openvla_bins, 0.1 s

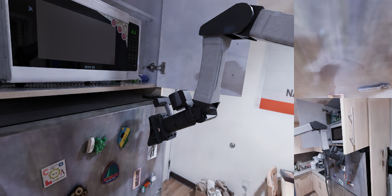R 29 176 635, -67 39 63, 67 -4 74, 49. Camera 69, 6 -98 -17

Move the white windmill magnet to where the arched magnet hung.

128 128 129 128 129 128 136
